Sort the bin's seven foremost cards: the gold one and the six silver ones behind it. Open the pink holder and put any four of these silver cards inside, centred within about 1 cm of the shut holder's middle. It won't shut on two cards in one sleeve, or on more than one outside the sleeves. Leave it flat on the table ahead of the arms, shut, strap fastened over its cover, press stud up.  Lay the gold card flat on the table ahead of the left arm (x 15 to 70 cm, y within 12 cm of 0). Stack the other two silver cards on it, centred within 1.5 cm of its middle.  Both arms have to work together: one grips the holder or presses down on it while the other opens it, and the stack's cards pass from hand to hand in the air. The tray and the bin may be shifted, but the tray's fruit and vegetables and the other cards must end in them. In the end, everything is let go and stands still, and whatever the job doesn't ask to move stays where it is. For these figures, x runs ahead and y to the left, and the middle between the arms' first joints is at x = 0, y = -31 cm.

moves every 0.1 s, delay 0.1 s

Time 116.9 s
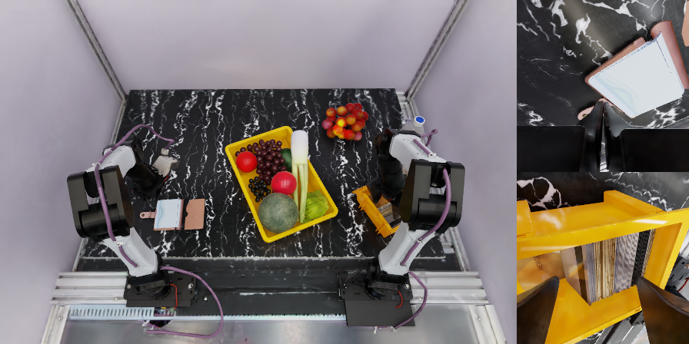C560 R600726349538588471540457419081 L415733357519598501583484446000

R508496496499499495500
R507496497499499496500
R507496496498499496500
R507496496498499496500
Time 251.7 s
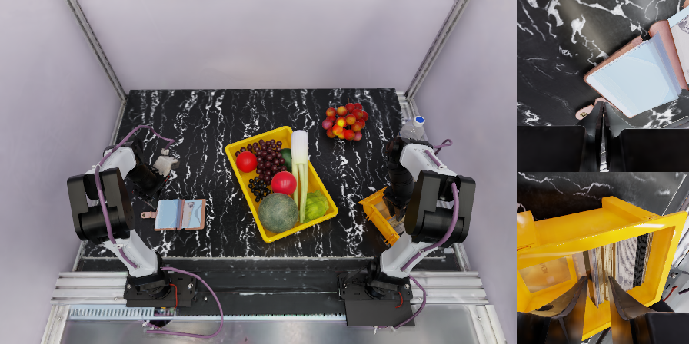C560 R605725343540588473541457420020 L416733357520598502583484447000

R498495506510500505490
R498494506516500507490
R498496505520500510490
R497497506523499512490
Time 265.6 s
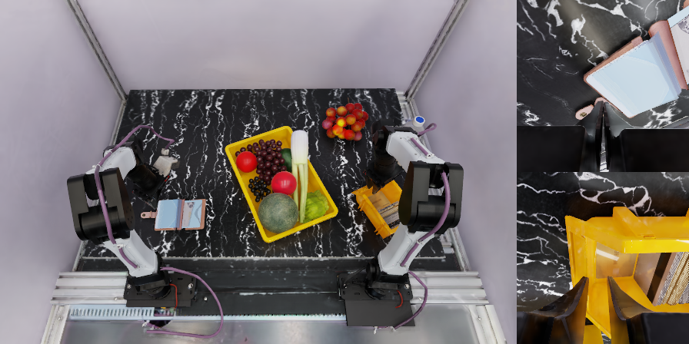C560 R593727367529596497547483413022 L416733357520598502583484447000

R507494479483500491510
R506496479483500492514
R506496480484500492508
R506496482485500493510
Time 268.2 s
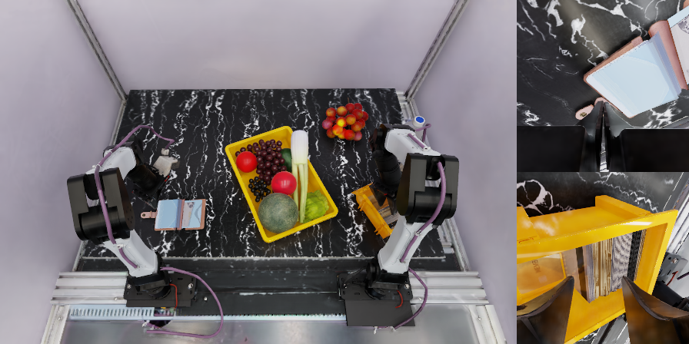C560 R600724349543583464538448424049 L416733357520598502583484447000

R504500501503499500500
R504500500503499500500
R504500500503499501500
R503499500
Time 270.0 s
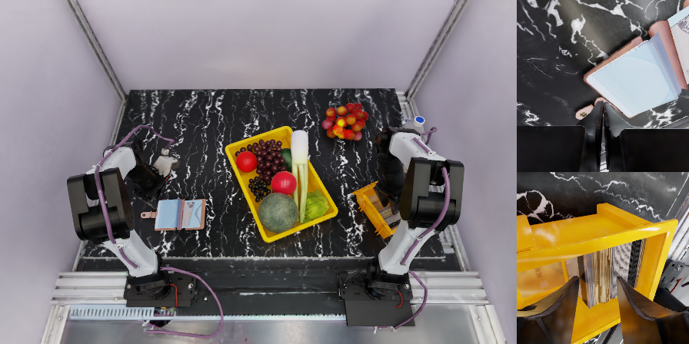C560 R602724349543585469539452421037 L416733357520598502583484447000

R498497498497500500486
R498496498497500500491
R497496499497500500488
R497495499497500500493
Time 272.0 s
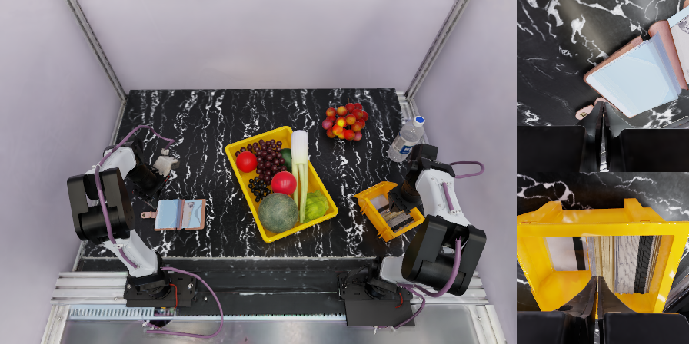C560 R602721347522597512543502410000 L416733357520598502583484447000

R494500512504498504500
R495500511504498503500
R495500511504498503500
R495500511504498503500
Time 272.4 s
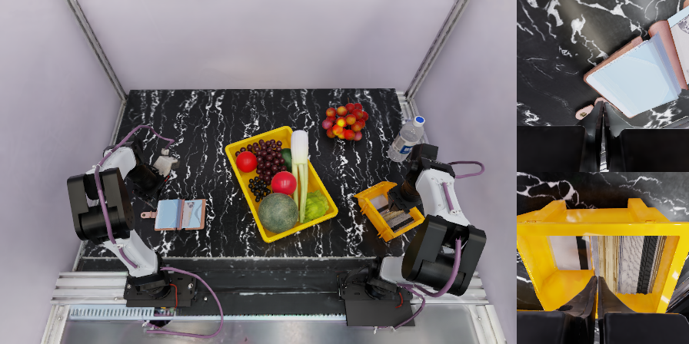C560 R602721348521597513543503410000 L416733357520598502583484447000

R496501509503498502500
R497501507
R498501504
R499501502
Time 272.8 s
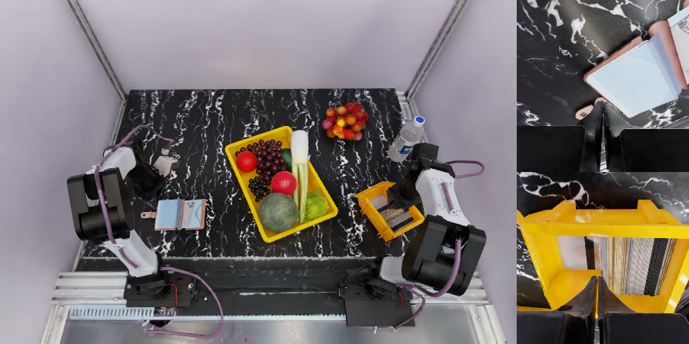C560 R601721350519597516544506410000 L416733357520598502583484447000

hold
hold
hold
hold
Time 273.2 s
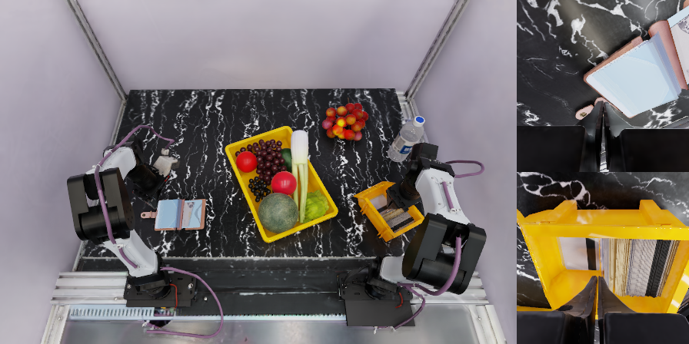C560 R601721350518597516544506410000 L416733357520598502583484447000

hold
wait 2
R501499500497500499514
R501499500494500497507
R501499500490500495511
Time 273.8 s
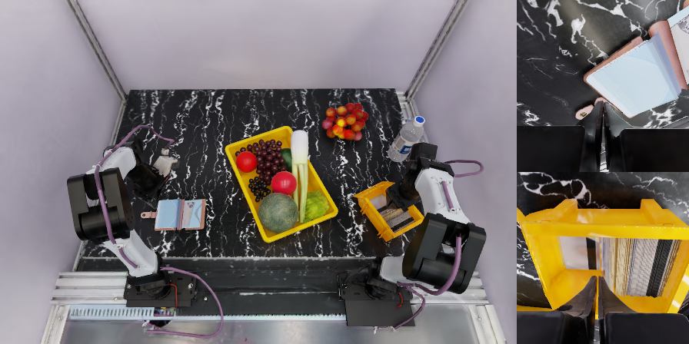C560 R600722350518597515545506411005 L416733357520598502583484447000

R503498498487500492500
R505497496483501490515
R506498493480502488511
R507498490478503487518
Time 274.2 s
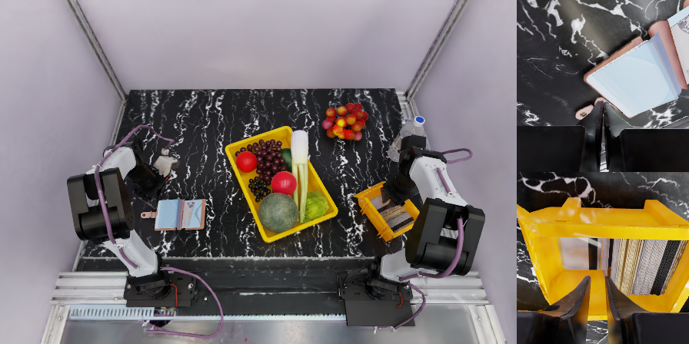C560 R599722352522597505549494413017 L416733357520598502583484447000

R508499487477504486511
R509499484476504485518
R510499483475504484511
R510499482476504484514
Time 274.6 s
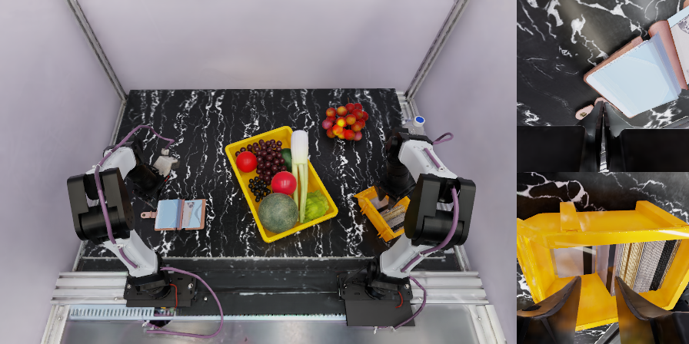C560 R599724353531594487548472417037 L416733357520598502583484447000

R511498481478504484508
R512497479482504486507
R512496480485503488500
R511494482489502490500
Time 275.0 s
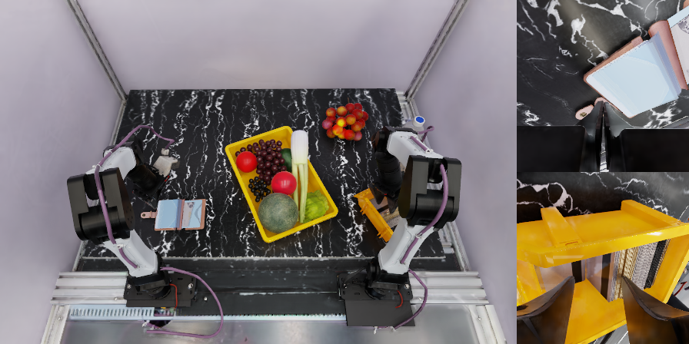C560 R600726351540587470544453423049 L416733357520598502583484447000

R509493485492502492500
R507492489494502494500
R507491490495501495500
R506492490495501495500
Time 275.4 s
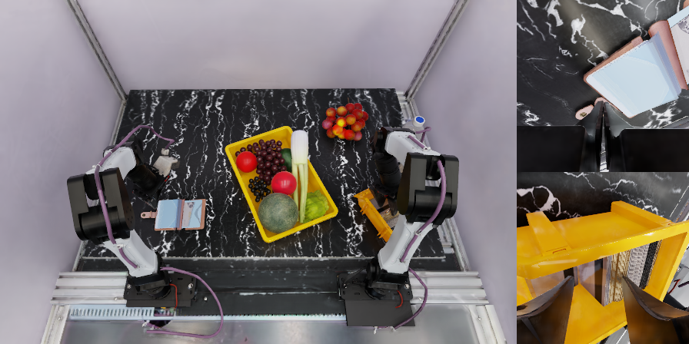C560 R601727350543584466542449425049 L416733357520598502583484447000

R506492491496501495500
R505493492496501496500
R504495495497501497500
R502497497
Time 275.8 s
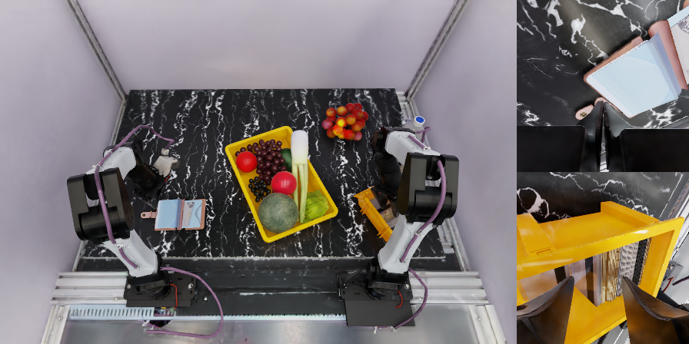C560 R602725348545581464540445426049 L416733357520598502583484447000

R501499498
hold
hold
hold
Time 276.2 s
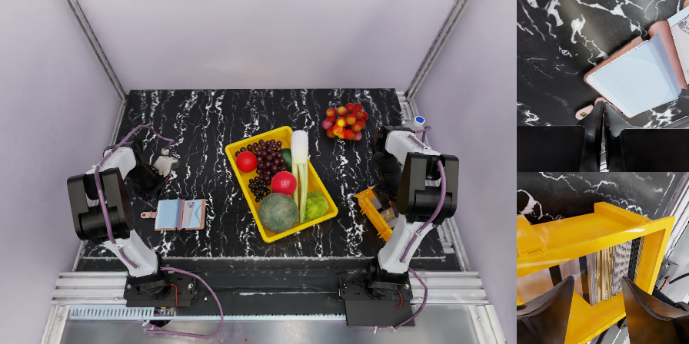C560 R603724347547580462538444427049 L416733357520598502583484447000

hold
R502502496
R504502493
R503502493501500501495
R503502493501499501495
R503501495502499501490
R503499498502499500493
R503497497502499500489
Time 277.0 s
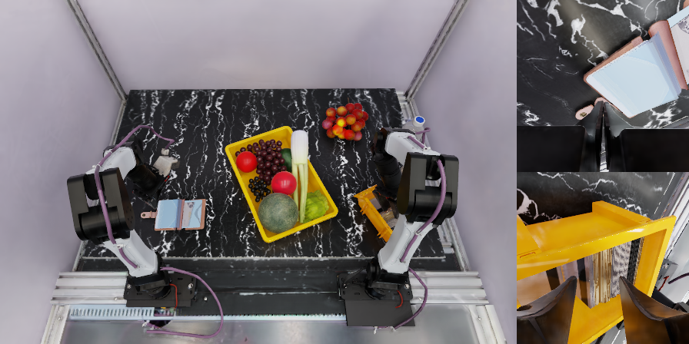C560 R603725346546580462538443427042 L416733357520598502583484447000

R502495496501500500493
R502494496501500501489
R502494495500500501493
R501494496500499501488
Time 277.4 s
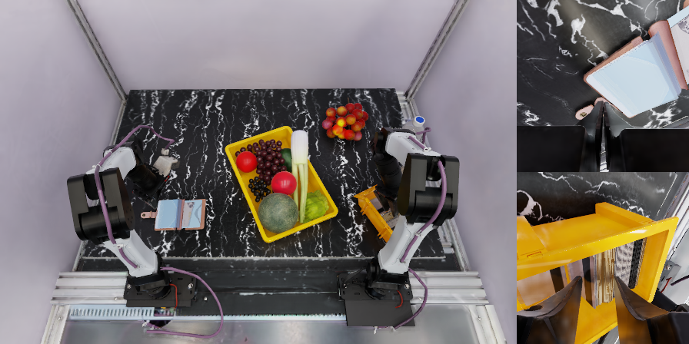C560 R603725347546581463538444426030 L416733357520598502583484447000

R501493496499499501492
R500493496499499501488
R500492497499499501492
R500492497499499501488
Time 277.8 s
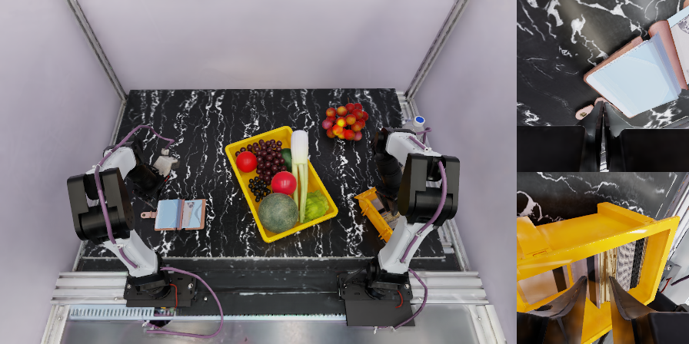C560 R603725347546581463538444426022 L416733357520598502583484447000

R500492498499499501489
R499491499507499504487
R499491501514499508490
R498491502520499511490
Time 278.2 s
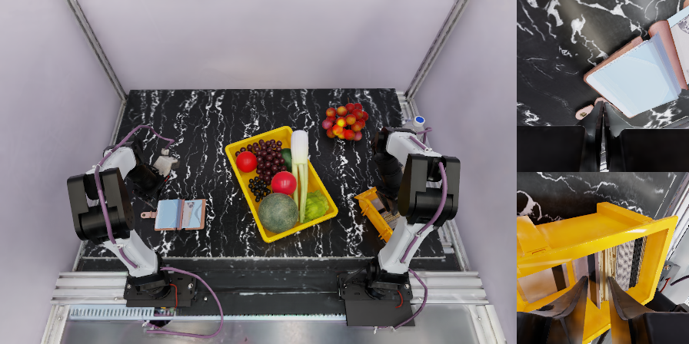C560 R603724347546582465539446425019 L416733357520598502583484447000

R497493502523499514483
R495497506523498515483
R493500509523497515490
R491502511522497515495
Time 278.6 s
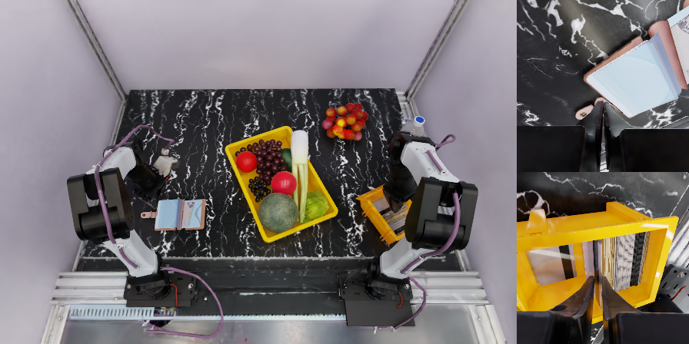C560 R604721346538591483541467415006 L416733357520598502583484447000

R490501515524497515495
R491501516519496512495
R492501515514496509495
R493502515509496506495
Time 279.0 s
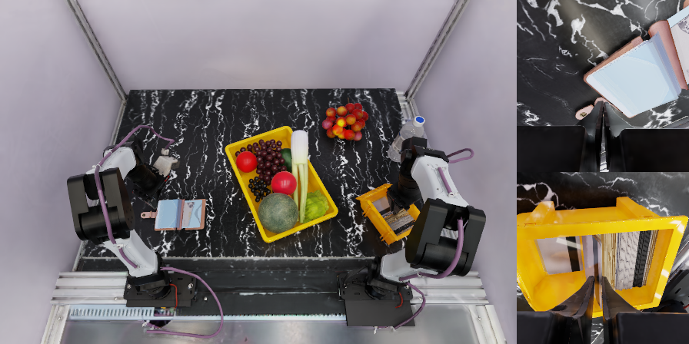C560 R603720346529596497543484411006 L416733357520598502583484447000

R494503512507497505495
R495503510506498504495
R495503509505498503495
R497502507504498502495
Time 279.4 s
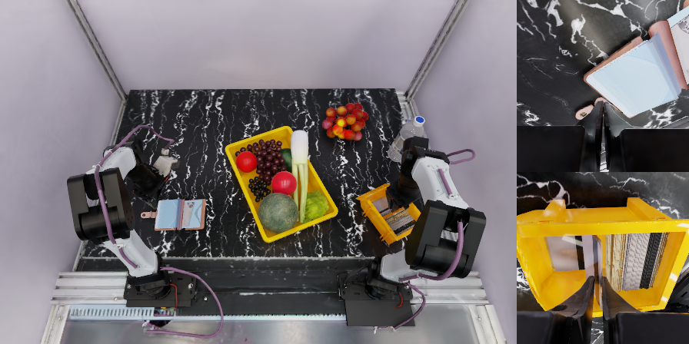C560 R602721348526597501545489412006 L416733357520598502583484447000

R498500506504499501495
R499499504
R500499502
R500499500
